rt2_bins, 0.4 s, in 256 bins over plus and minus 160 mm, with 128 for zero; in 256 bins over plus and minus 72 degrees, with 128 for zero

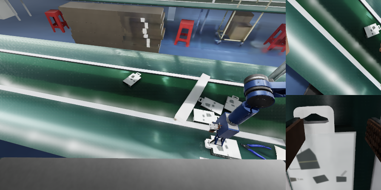R 244 -364 71, 0 -1 -100, 97 -25 0, 56. L 282 482 678, 56 0 -83, 46 -83 31, 75. Base. Camera 23 -1 684, 64 0 -77, 1 -100 0

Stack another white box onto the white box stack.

0 196 110 119 125 129 117 61 128 128 128 128 128 128 0 128 128 128
